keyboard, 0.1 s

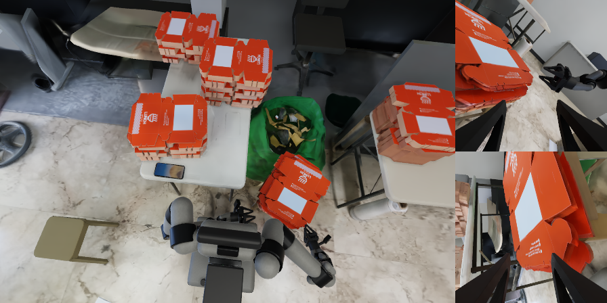R 504 1405 128, -15 36 92, 17 93 -33, 43. L 175 1349 198, 99 3 13, 12 -68 -72, 53. Camera 1244, 2 91 41, 100 -2 0

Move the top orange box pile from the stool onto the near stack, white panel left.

R> d13 f4 s12 k1 e3 l1 x6
